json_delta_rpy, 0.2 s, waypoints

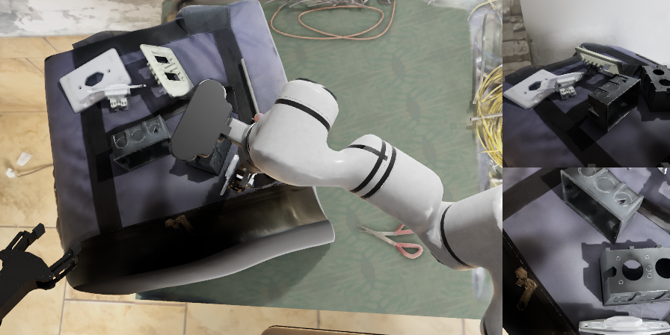R 365 148 436, 13 33 -94, 93 -37 0, 52. L 238 418 473, 75 -31 -58, -38 -92 0, 62. Camera 156 0 1202, 25 17 -95, 4 -99 -16

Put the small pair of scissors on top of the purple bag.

{"right": {"position": {"x": -0.1, "y": -1.0, "z": 4.1}, "rotation": {"roll": 0.1, "pitch": 0.0, "yaw": -0.1}, "grip": 0.85}}
